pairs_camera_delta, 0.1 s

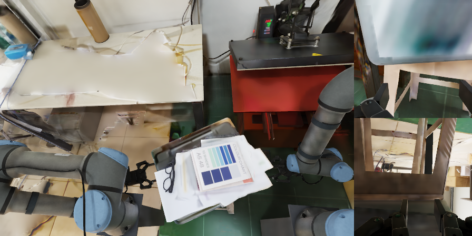R 449 281 971, -89 35 29, 20 87 -46, 36. L -111 296 1066, 97 -22 14, 26 82 -52, 87. Camera 936, -15 -47 -87

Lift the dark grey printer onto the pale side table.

R: position x=-3 y=+3 z=+4 grip=-1 | L: position x=+3 y=+1 z=+1 rotation rx=+0.2 ry=-0.1 rz=-0.9 grip=-1
